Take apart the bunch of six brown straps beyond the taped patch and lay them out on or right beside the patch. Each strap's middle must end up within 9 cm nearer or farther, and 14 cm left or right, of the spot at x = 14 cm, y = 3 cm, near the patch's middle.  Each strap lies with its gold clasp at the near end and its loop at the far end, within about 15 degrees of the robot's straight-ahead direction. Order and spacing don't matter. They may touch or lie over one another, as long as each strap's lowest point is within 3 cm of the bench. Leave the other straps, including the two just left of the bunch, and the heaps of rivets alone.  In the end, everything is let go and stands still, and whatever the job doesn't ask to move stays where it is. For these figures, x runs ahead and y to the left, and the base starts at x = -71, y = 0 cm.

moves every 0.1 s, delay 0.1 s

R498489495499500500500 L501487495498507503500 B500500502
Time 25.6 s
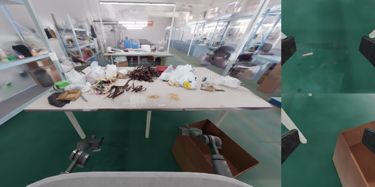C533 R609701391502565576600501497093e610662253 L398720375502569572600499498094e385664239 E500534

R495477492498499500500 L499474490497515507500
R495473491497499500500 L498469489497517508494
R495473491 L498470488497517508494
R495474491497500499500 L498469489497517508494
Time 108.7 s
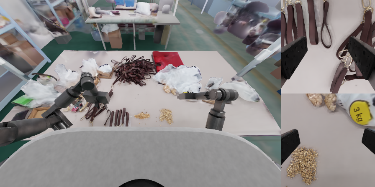C555 R595664354499586550600501500093e609651263 L423674332499599486400500507060e372629297 E500555

hold
hold
hold
hold
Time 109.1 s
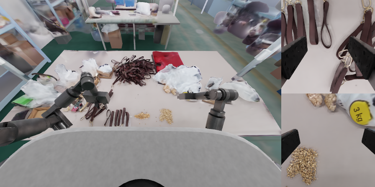C555 R595664354499586550600501500093e609651263 L423674332499599486400500507060e372629297 E500555

done
